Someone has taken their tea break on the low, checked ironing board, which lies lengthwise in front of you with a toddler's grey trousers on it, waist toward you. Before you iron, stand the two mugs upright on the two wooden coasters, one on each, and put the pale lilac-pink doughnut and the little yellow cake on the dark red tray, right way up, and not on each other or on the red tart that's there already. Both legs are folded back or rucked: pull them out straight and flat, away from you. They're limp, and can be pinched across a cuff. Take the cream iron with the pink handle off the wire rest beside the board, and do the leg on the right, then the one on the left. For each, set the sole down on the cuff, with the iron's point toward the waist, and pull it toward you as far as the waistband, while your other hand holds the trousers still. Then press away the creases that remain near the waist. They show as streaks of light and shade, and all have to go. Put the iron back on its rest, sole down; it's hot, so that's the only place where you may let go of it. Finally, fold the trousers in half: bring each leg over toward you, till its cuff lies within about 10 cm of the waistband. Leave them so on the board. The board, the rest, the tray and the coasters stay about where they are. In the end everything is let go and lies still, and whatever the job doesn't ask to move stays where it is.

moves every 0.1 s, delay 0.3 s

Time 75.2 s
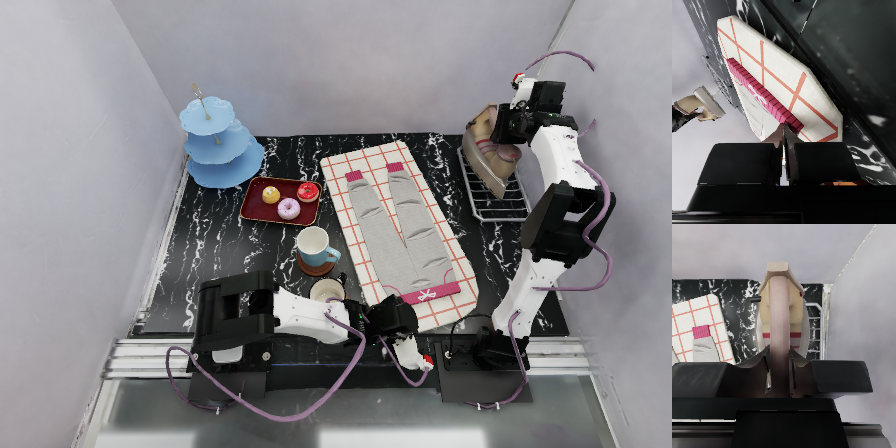C559 R606668423498563577600499502025 L538705314561571534438570465000

R434502502498501499490 L499503498
R436502503497501498490 L499503498
R434501506498501498490 L499503498
R431503511499500498490 L499503498
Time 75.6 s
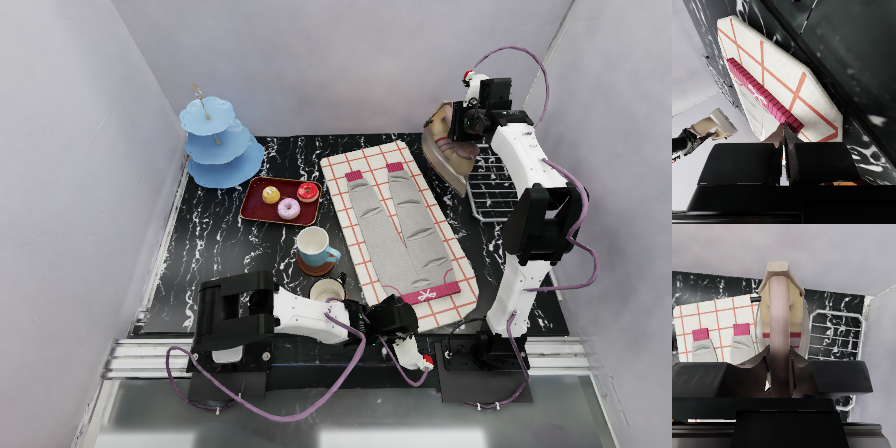C559 R577667425489563577599501513025 L538705314561571534438570465000

R440521514499500498490 L499503498
R450541514497500498490 L499503498
R474558511495503497490 L499503497
R494564512495505496490 L499503497
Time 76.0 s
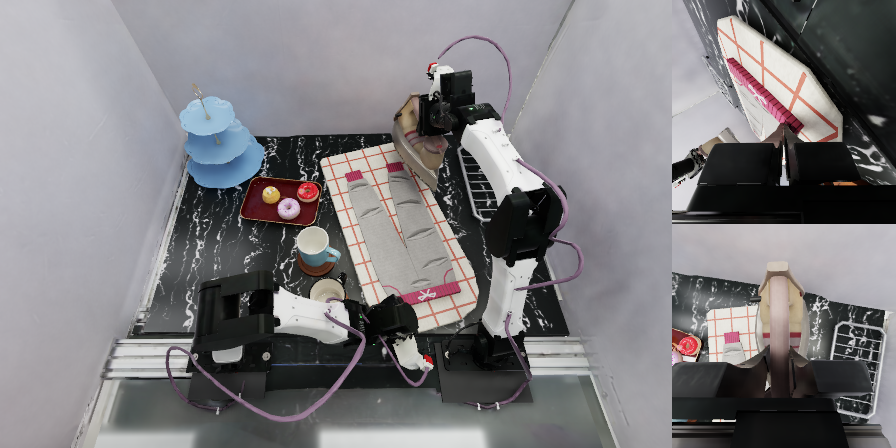C559 R553659426484559579598501520025 L538705314561571534438570465000

R506562511496507496490 L499503497
R513559511497507495490 L499503498
R513550510497507495490 L499503498
R511543510498506496490 L499503498
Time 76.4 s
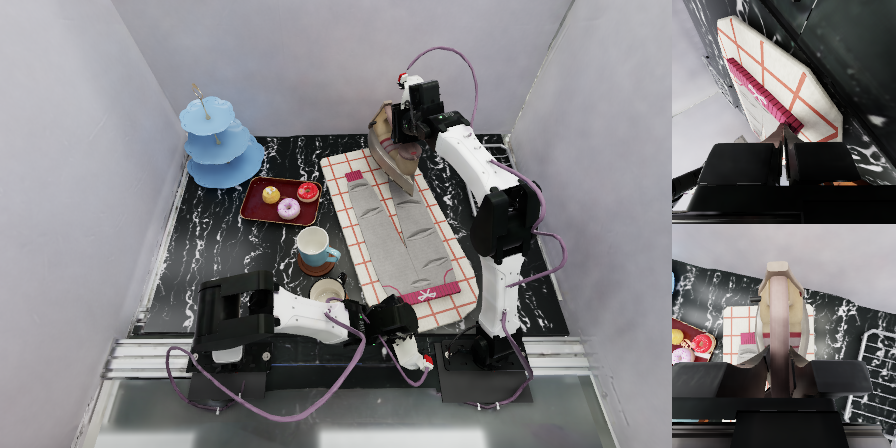C559 R539668425478561577597502525025 L538705314561571534438570465000

R510533511498506496490 L499503498
R510528511499505497490 L499503498
R510526510498505497490 L499503498
R510527509497505497490 L499503498
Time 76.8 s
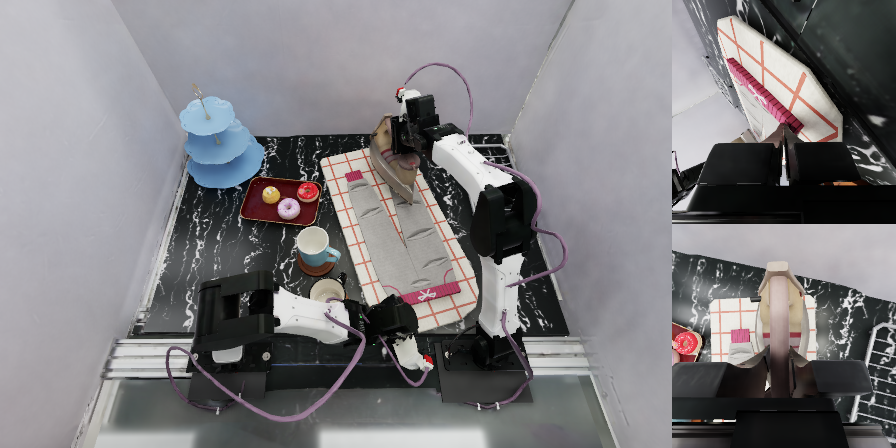C559 R540677425481563575597501524025 L538705314561571534438570465000

R510528507496505496490 L499503498
R511529507496505496490 L499503498
R510527506496505496490 L499503498
R509520504497504497490 L499503497
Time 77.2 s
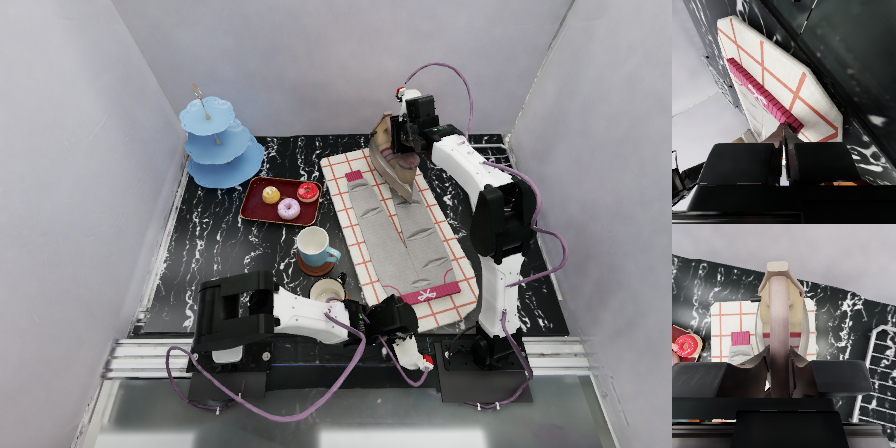C559 R540677426480561577597501524025 L538705314561571534438570465000

R506508502499503498490 L499503498
R504503500 L499503497
R502503499 L499503498
R501503498 L499503498
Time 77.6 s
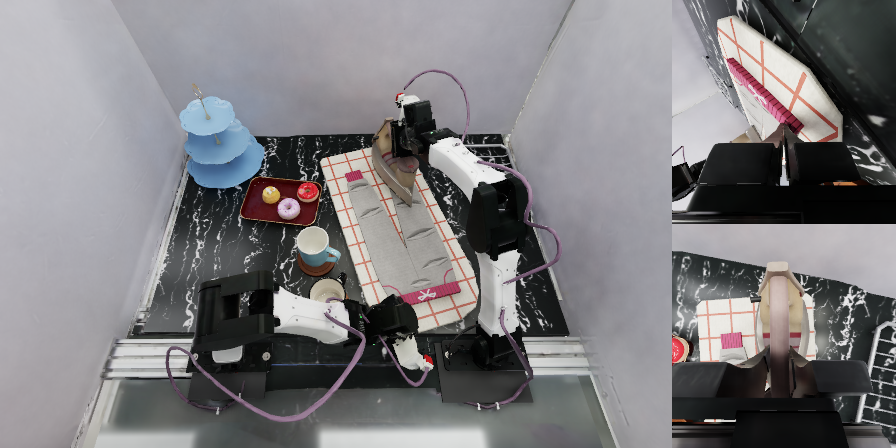C559 R542683427484563576598500521026 L538705314561571534438570465000

R501503498 L499503498
R501503498 L499503498
R501503498 L499503497
R501503498 L499503498
R501503498 L499503497
R501503498 L499503498
R501503498 L499503498
R501503498 L499503498
R501503498 L499503498
R502507491500500500490 L499503497
R503512484502500500490 L499503498
R507513469 L499503498
R510513455498500499490 L499503498
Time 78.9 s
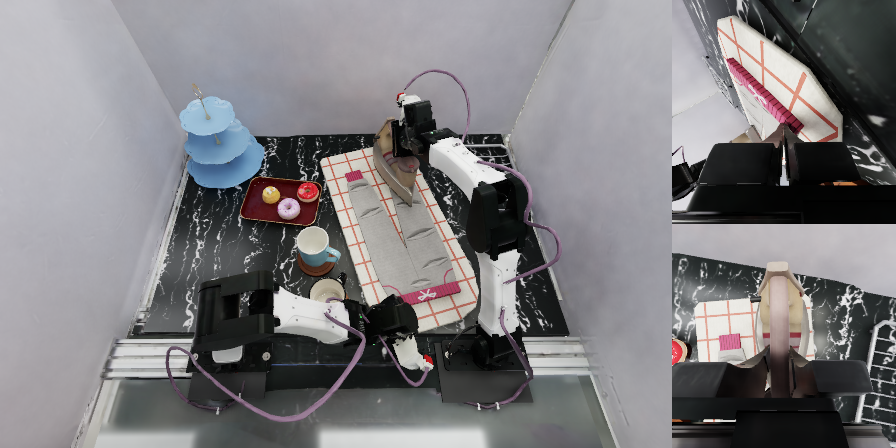C559 R543683428486563576598499519025 L538705314561571534438570465000

R511514442494499498490 L499503498
R511514438491499498490 L499503498
R510515437491499498490 L499503498
R509515437491498499490 L499503497
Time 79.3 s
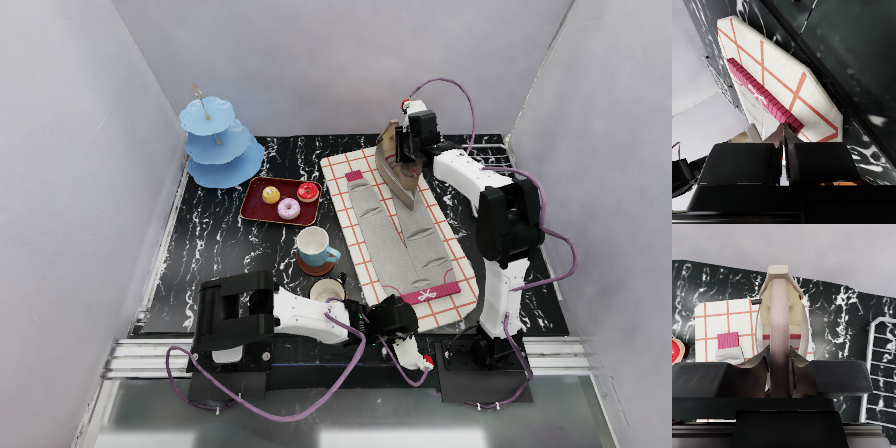C559 R545683423486557581598499517026 L538705314562571534438570465000

R507515436492498499490 L499503497
R505516435491497499490 L499503498
R504516435491497499490 L499503498
R503516435491497499490 L499503498
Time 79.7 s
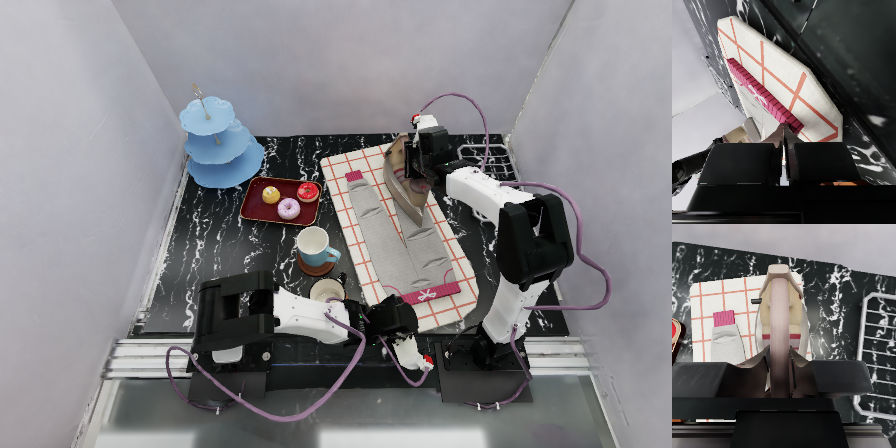C559 R550683408488558581599498516026 L538705314562571534438570465000

R503517435491497499490 L499503498
R505517436492497499490 L499503498
R505517436491497499490 L499502498
R506518436491497499490 L499503498
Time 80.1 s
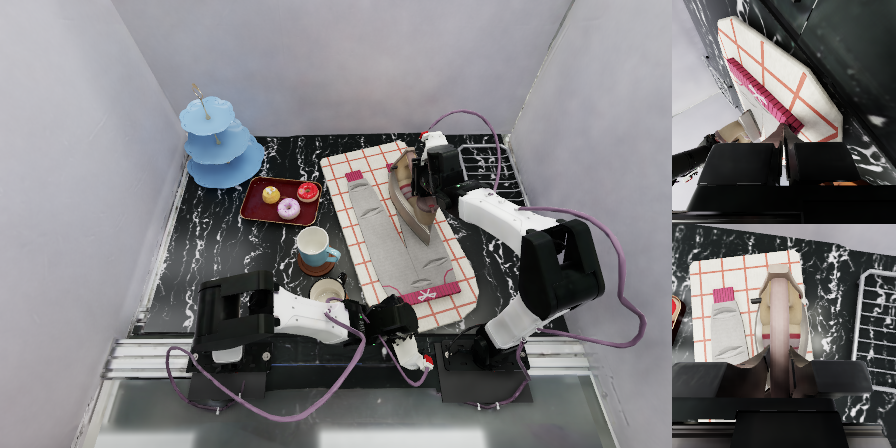C559 R553683393489558581599498515026 L538705314562571534438570465000

R505517439491497499490 L499503498
R504516442492497499490 L499502498
R501516457492497499490 L499503498
R499516471492497499490 L499503498
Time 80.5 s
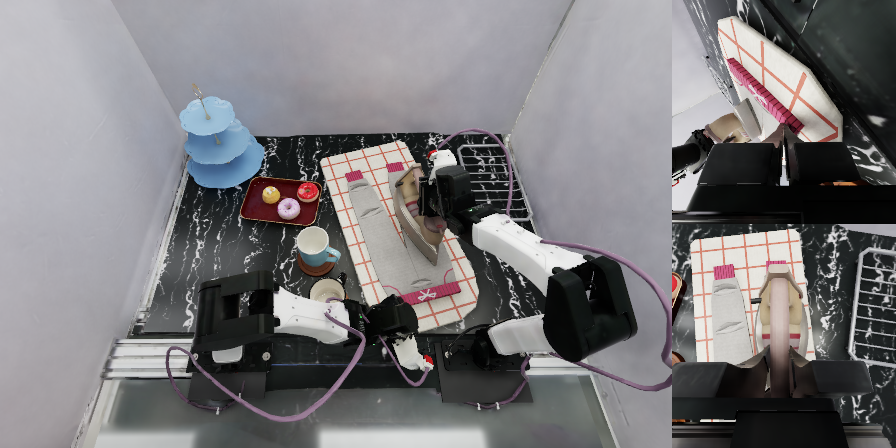C559 R556683378488558580599498516026 L538705314562571534438570465000

R497515482493498500490 L499503498
R496515486493498499490 L499503498
R496515486493498499490 L499503498
R496515486493498499490 L499503498
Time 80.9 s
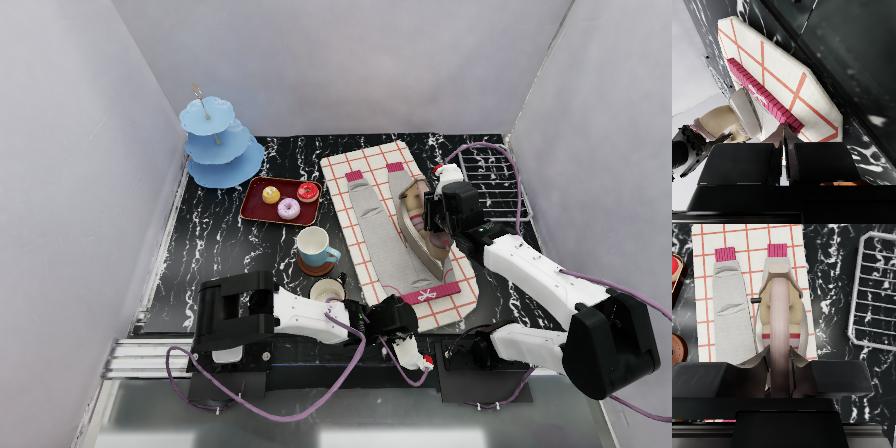C559 R557683368488559580599498517026 L538705314562571534438570465000

R497506488491497499490 L499503497
R498497489489497498490 L499503498
R496480498490497498490 L499503498
R494463508492497498490 L499503498
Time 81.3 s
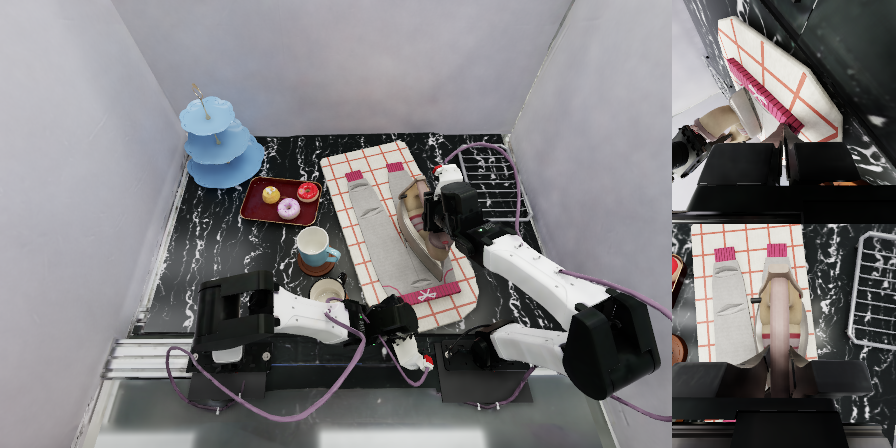C559 R557683368488559580599497516026 L538705314562571534438570465000

R490449524498497501490 L499503498
R487438538505498503490 L499503498
R489445536509499504490 L499503498
R492457528510499504490 L499503498
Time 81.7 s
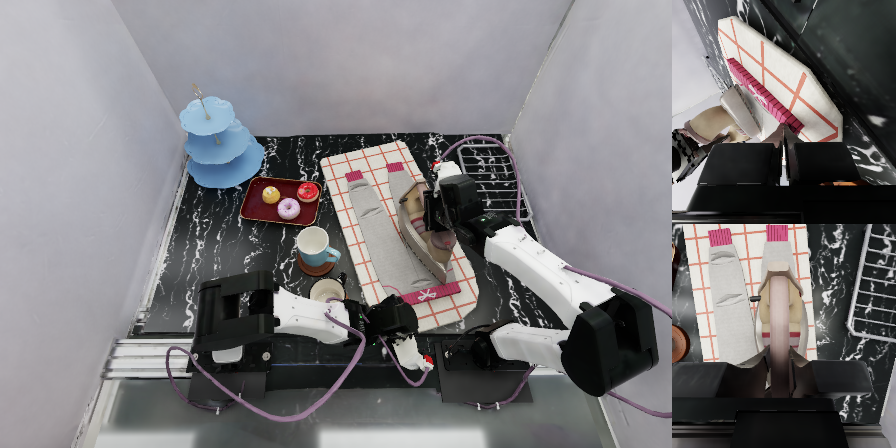C559 R557680366490569572598497517026 L538705314562571534438570465000

R497472518508499503490 L499503498
R499480514506499502490 L499503498
R499479515507499502490 L499503497
R498478516508499503490 L499503497
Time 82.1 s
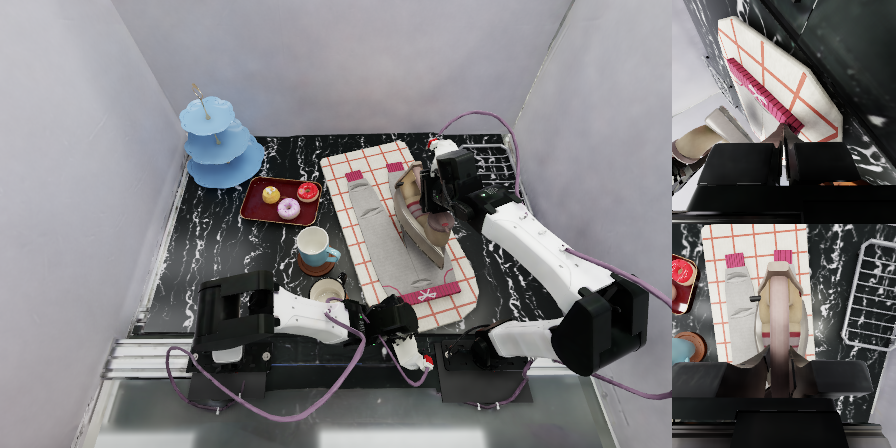C559 R553671372488568572598498519026 L538705314562571534438570465000

R497477517508499503490 L499503498
R496478515508499503490 L499503498
R495482512507499503490 L499502498
R495490507505499502490 L499503498
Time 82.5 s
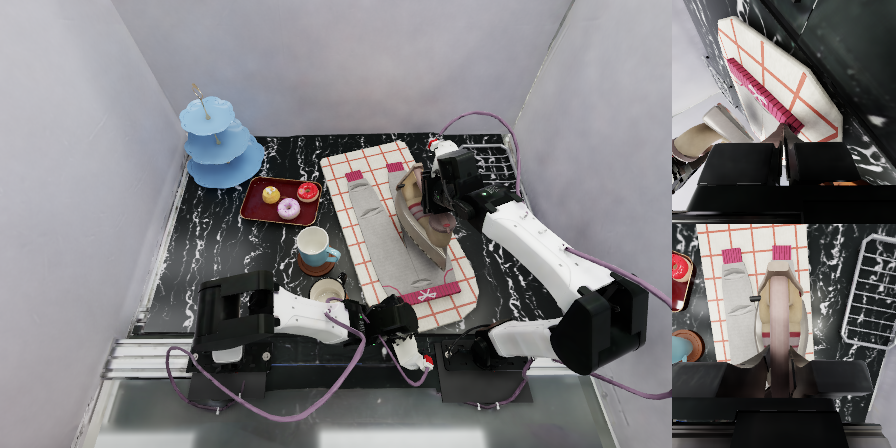C559 R554671372488569571598497519026 L538705314562571534438570465000

R497497503 L499503498
L499503498
L499503498
L498503498
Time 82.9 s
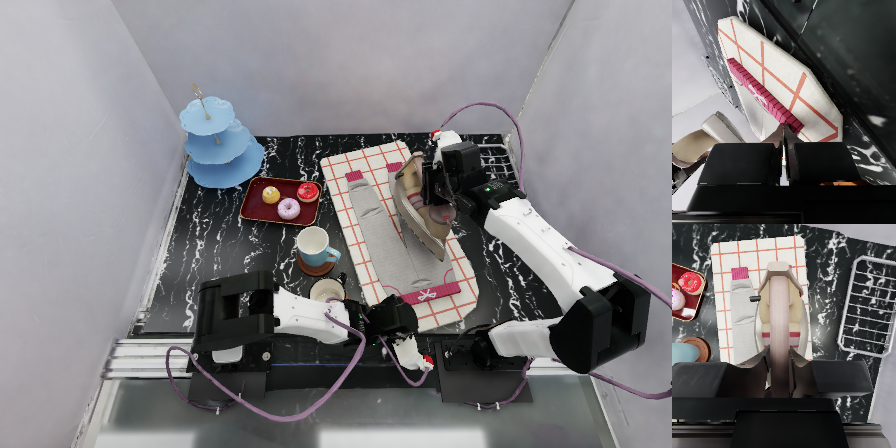C559 R553666375486564575598498519026 L538705314562571534438570465000

R490501509 L498503499
R480501519 L499503498
R465501534500499500490 L498503498
R452498544501498501490 L499503498
R445495548502498502490 L499503498
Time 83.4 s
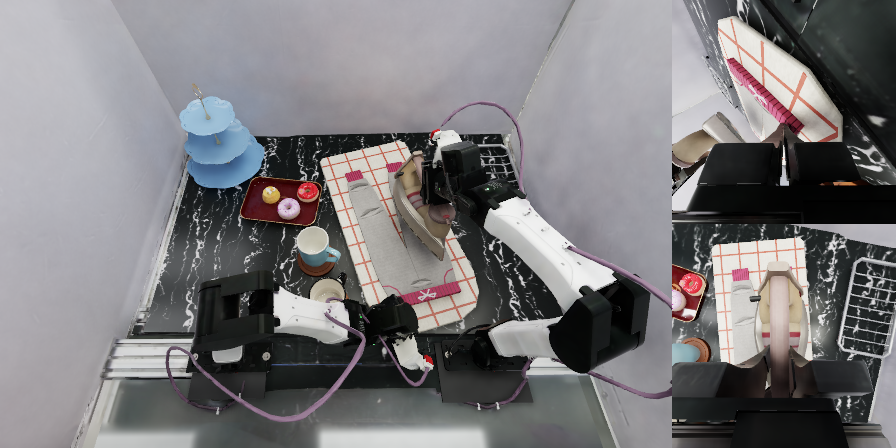C559 R553666376486564575598498520026 L538705314562571534438570465000

R443493549502498502490 L499503498
R446493547501499501490 L499503498
R449496545500499500490 L499503498
R451497543499499499490 L499503498
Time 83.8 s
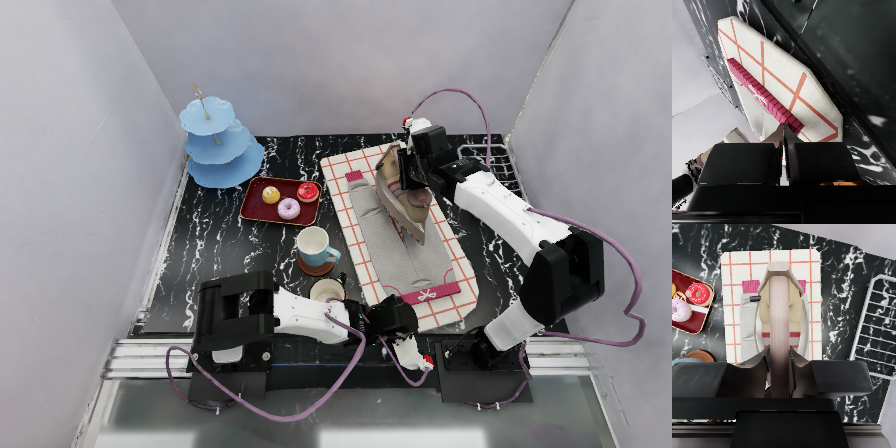C559 R539669390483566573597498525026 L538705314562571534438570465000

R452499541499500499490 L499503498
R460509533498500498490 L499503498
R468518524498501498490 L499502498
R482526510497501498490 L499503498
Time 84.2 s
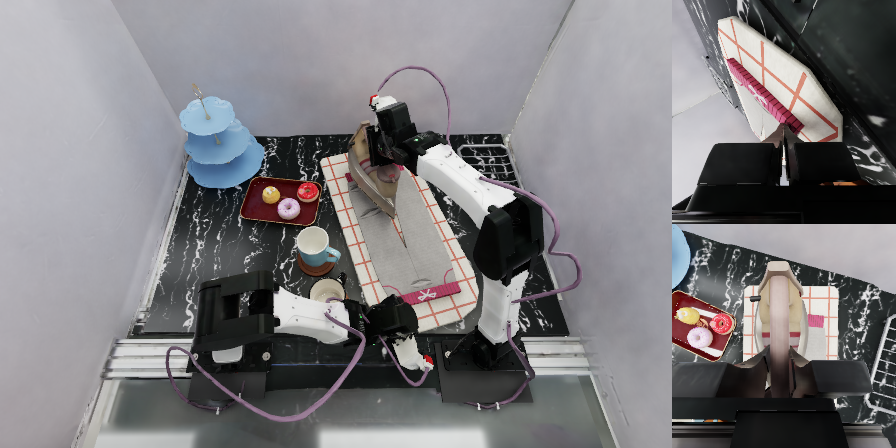C559 R521668409478563575596499529026 L538705314562571534438570465000

R492529503498502499490 L499503498
R499526498498503499490 L499503498
R501522497499503500490 L499503498
R501517497500503500490 L499503498
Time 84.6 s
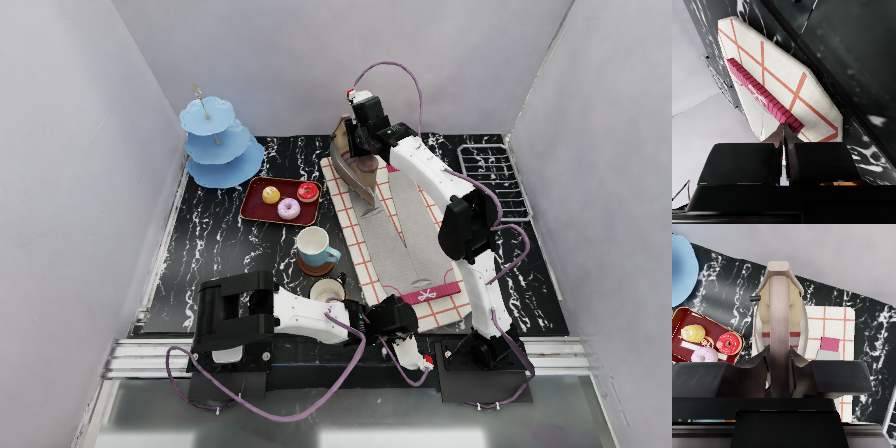C559 R510675420476562575595499532026 L538705314562571534438570465000

R502515496500503500490 L499503498
R502510496500503499490 L499503498
R502505496500503499490 L499503498
R503505494498503499490 L499503498
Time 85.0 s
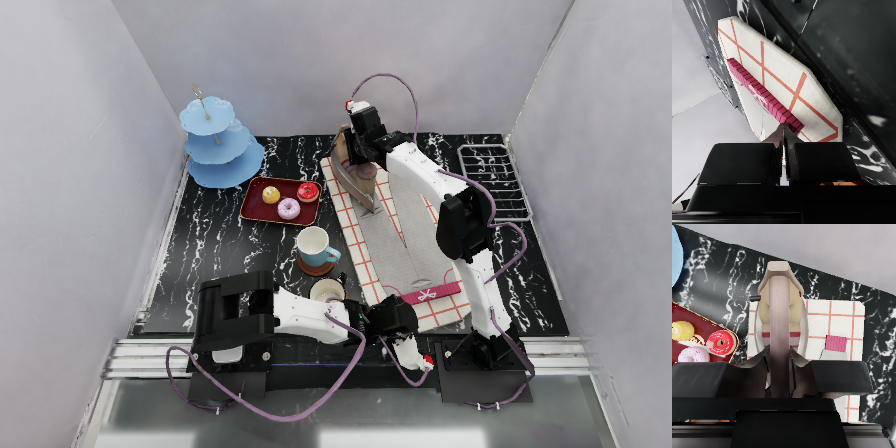C559 R509682420477564573595499532026 L538705314562571534438570465000

R503505493498503499490 L499503498
R503505493498503499490 L499503498
R503505494498503499490 L499503498
R503505494498502499490 L499503498
R503504493 L499503498
R503504493 L499503498
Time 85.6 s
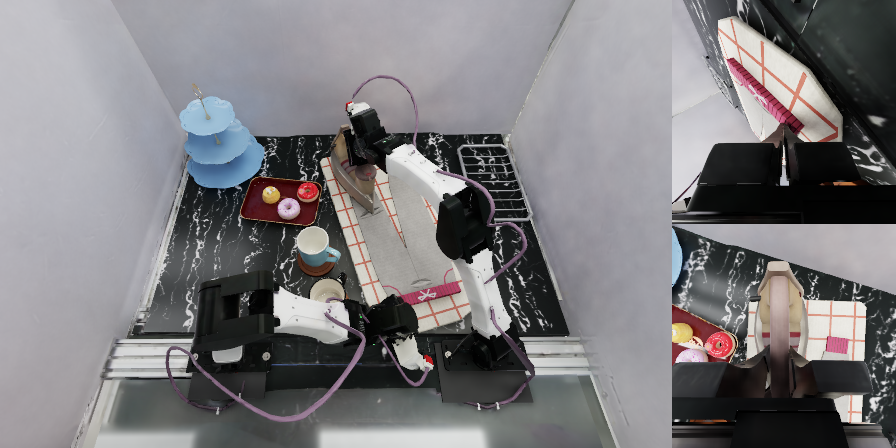C559 R509683421477563574595499531026 L538705314562571534438570465000

R504504493497501499490 L499503498
R504505493497501499490 L499503498
R503504493497500498490 L499503497
R503504493496500498490 L499503497
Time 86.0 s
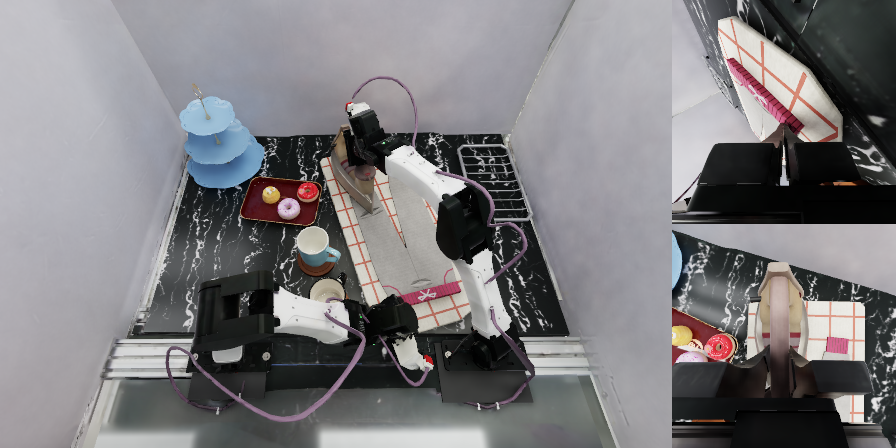C559 R509683421478562576596498529026 L538705314562571534438570465000

R503504494496500498490 L499503498
R503504494496499498490 L498503499
R504508487498500499490 L498503498
R506512480500500500490 L499503498
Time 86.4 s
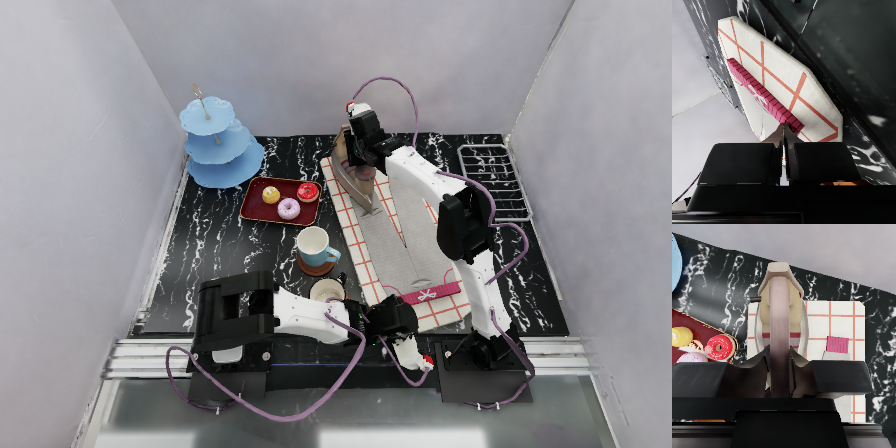C559 R509683421478561576596499528026 L538705314562571534438570465000

R511513467 L499503497
R512513459499499499490 L499503498
R512513457 L499503498
R512513456498499498490 L499502498
R512514456 L499503498
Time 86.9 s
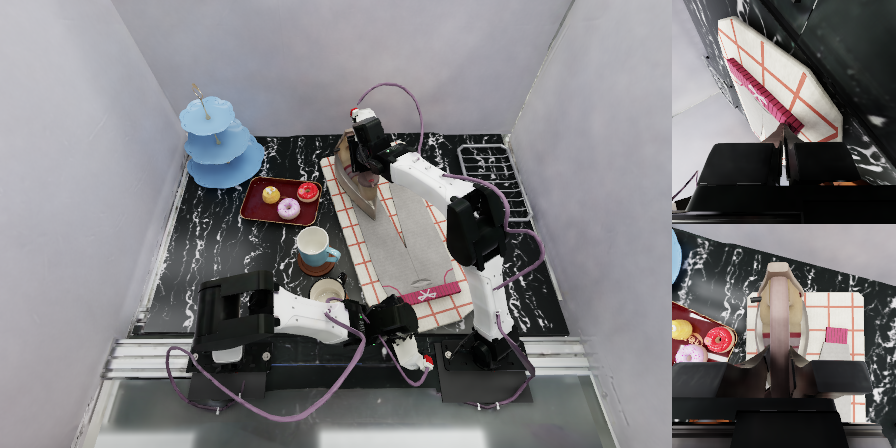C559 R512683414478561576596499528026 L538705314562571534438570465000

R513514456 L499503498
R513514456 L499503498
R514514456498499498490 L498503498
R514515457498500498490 L499502498
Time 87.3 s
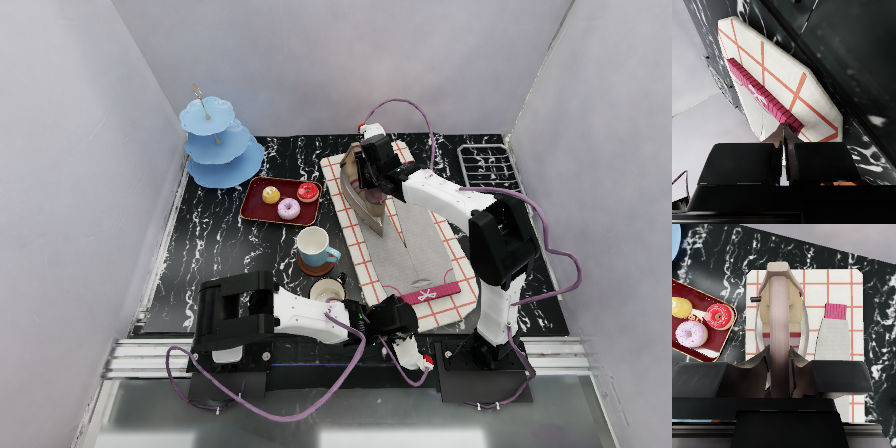C559 R517683399479561576596499528026 L538705314562571534438570465000

R514515456497500498490 L498503499
R514515457498500498490 L498503498
R514515457498500498490 L498503498
R515515457498500497490 L499503498
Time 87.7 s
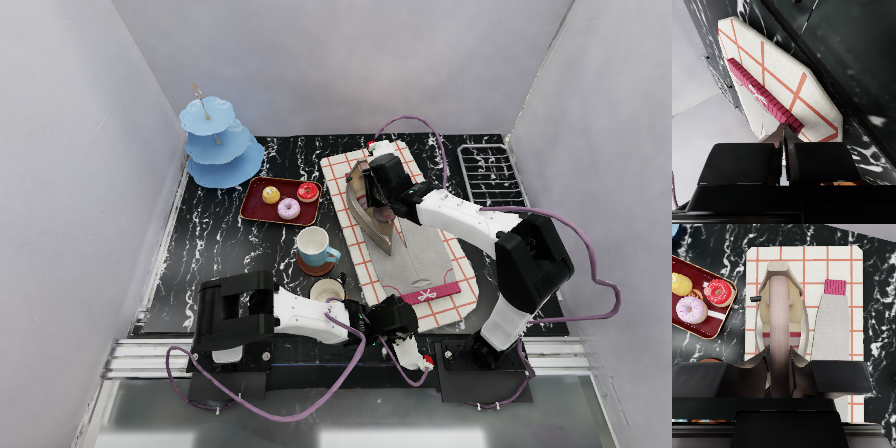C559 R521683384478562576596499528026 L538705314562571534438570465000

R515516457497500497490 L498503498
R514515459497500497490 L498503499
R513515460498499497490 L498503498
R509514474498500497490 L498503498
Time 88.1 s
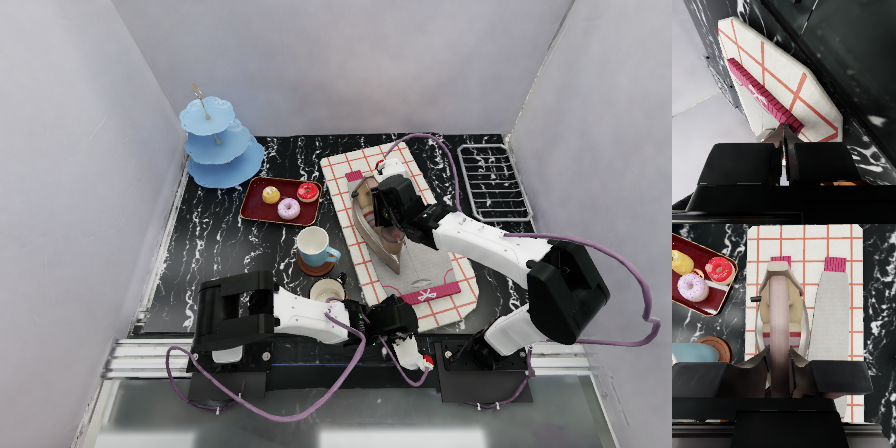C559 R525683370478561576596500528026 L538705314562571534438570465000

R506514487498500496490 L499503498
R502513499498501496490 L498503498
R501514502498501496490 L498503499
R501514501498500496490 L498503498
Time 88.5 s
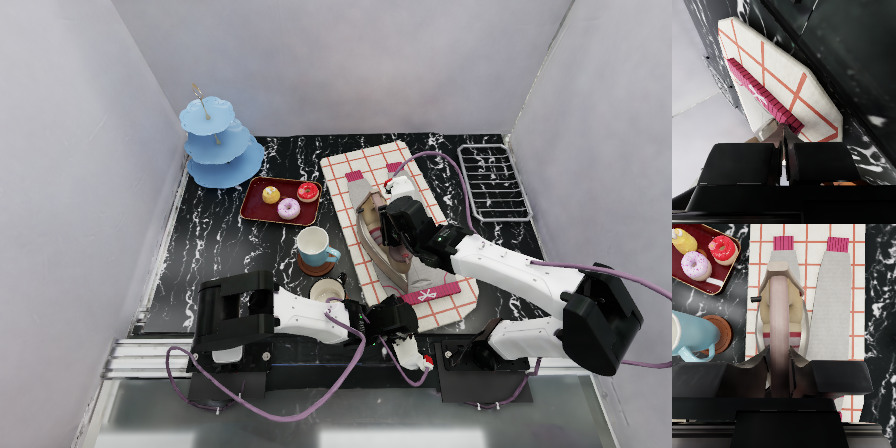C559 R528683358476561576595500530026 L538705314562571533438570465000

R500513501498500496490 L498502498
R501505503496500495490 L498502498
R502496504495499493490 L498502499
R499479511495499494490 L498502499
R496462518496499495490 L498502499
R492448529500499499490 L498502498
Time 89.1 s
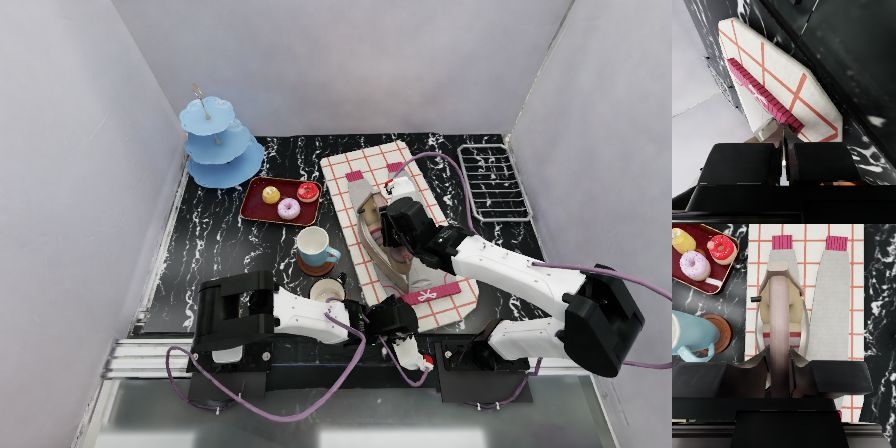C559 R529683358477562575596500529026 L538705313562571533438570465000

R487436538505499503490 L498503498
R487443536509500506490 L498503498
R488454528510499507490 L498503499
R491467518509498506490 L498503499
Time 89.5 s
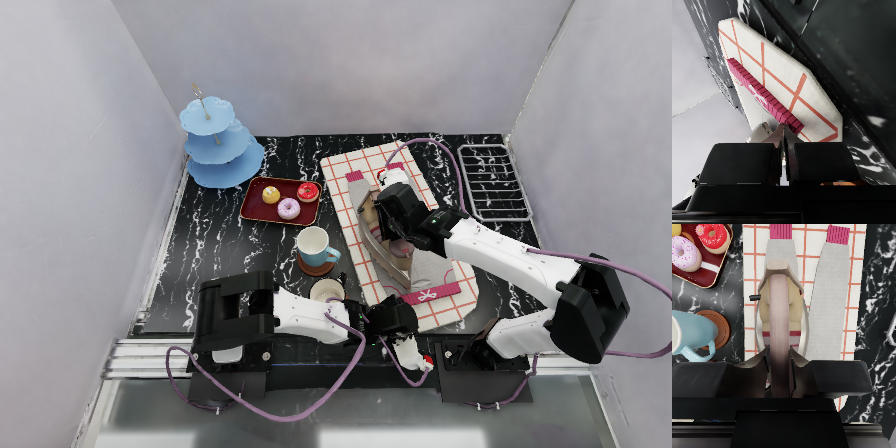C559 R528679360483571569595495529026 L538705313562571533438570465000

R494475514507498504490 L498502499
R493474515507499505490 L498503498
R492473516508499506490 L498503498
R491472517509499506490 L498503498
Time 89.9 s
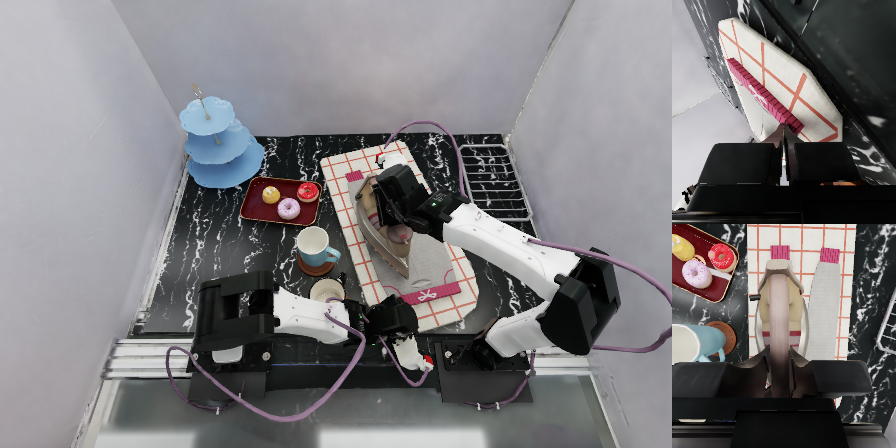C559 R527673364482569570596496529026 L538705313562571533438570465000

R492475514508499506490 L498502499
R493482511507500505490 L498502499
R495489507504500504490 L498503499
R497494503502500503490 L498503498
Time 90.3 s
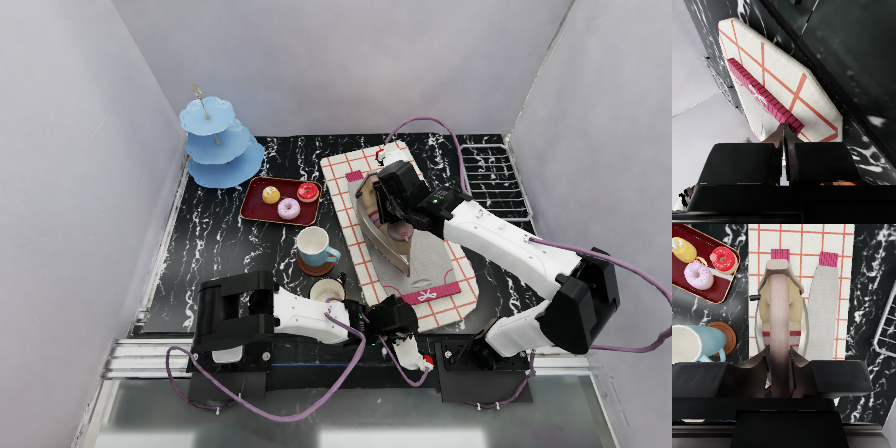C559 R526670366481568571595496529026 L538705313562571533438570465000

R499496501 L498503498
R499497500 L498502498
R499498500 L498502499
R499498500 L498502499
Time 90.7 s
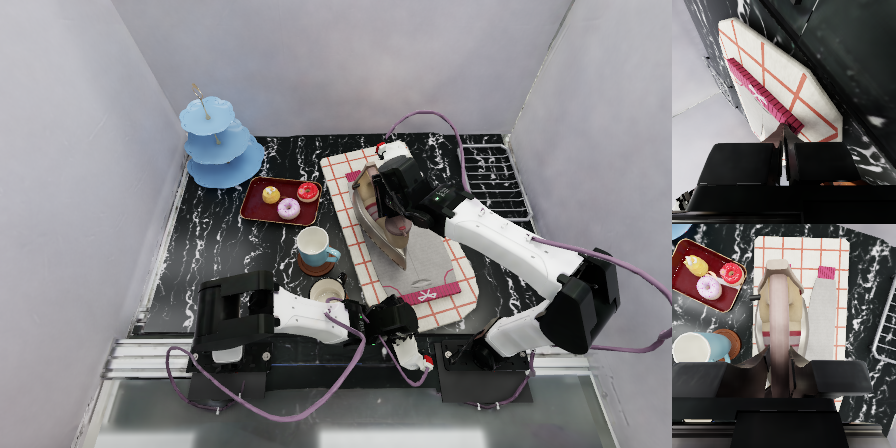C559 R525667368479565573595497530026 L538705313562571533438570465000

R499498500 L498503499
R499498500 L498503498
R500498500 L498502498
L498503499
L498503499
L498503499
L498503498
L498502498
R510499507502500501490 L498502499
R519500515503500502490 L498503499
R531506522504503502490 L498503499
R540514524505504501490 L498503498
R533529513503503499490 L498502498
R522540502 L498502498
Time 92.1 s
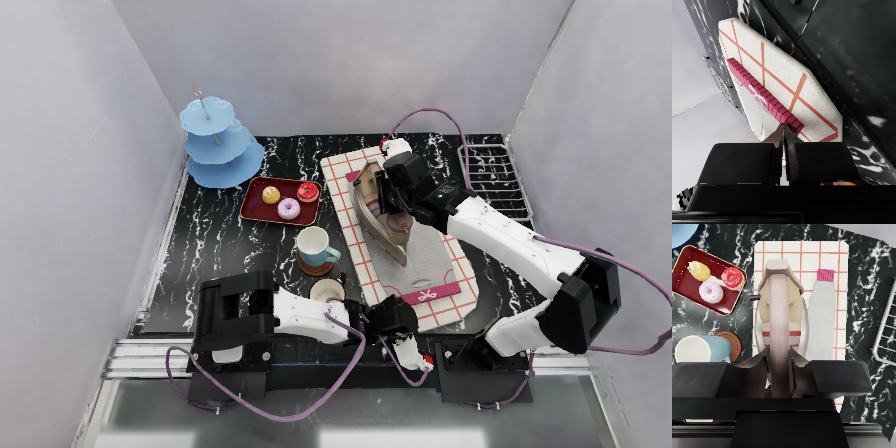C559 R527666371478563574596500528026 L538705313562571533438570465000

R508544493499498498490 L498502499
R499543489500496499490 L498503499
R498541487500497499490 L498502499
R500540485499497499490 L498502498
